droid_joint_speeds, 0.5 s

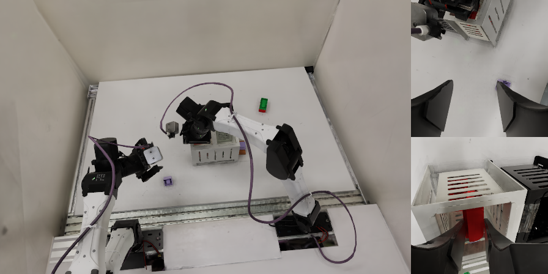R joints 48 123 112 -60 1 -42, 335 33 120, 24 24 -94, 97 -2 24, 23. L joints -1 46 44 -41 48 56, 223 194 204, 47 -75 -46, -88 -35 -33, 62. Camera -184 49 966, 53 -3 -85, -10 -100 -2

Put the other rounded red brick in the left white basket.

[0.00, 0.00, 0.01, -0.01, 0.00, 0.00, 0.85, 0.00, 0.00, 0.00, 0.00, 0.00, 0.00, 0.27]
